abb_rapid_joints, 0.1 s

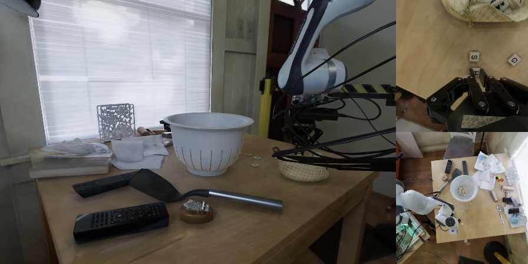R joints -11 34 -32 -130 37 159 17, 351 -410 24, 0 -11 -99, 100 2 0, 17. Camera 503 455 275, 24 -94 -23, -97 -25 1
MoveAbsJ [-11.3,33.8,-31.9,-129.6,37.4,159.5,17.0], vmax, fine, tool0;
g_MoveTo 17.0;

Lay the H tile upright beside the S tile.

MoveAbsJ [-11.1,33.7,-32.2,-129.5,37.2,158.6,18.2], vmax, fine, tool0;
g_MoveTo 0.3;
